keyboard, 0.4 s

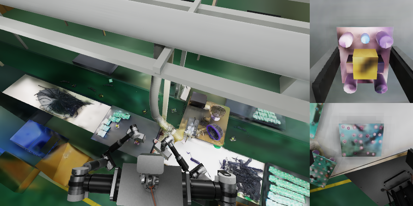R 57 1368 385, -1 100 0, 74 1 -67, 82. L -162 1323 499, 1 100 1, 93 -1 -37, 41. Camera 1434, 0 82 57, 100 0 0

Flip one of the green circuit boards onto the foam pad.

R> d3 f35 w2 x10 L> a1 f28 x11
